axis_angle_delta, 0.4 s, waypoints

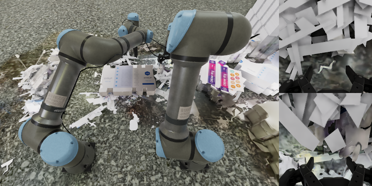R 654 -245 21, 0 -1 -100, -13 99 -1, 88. L 794 2 11, 0 0 -100, 99 10 0, 88. Camera -117 -14 744, 57 -1 -82, -2 -100 0

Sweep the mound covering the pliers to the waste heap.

right position: -1.8 -0.3 0.0
left position: -0.5 2.6 -0.5; rotation: -0.30 -0.04 0.95 0.1
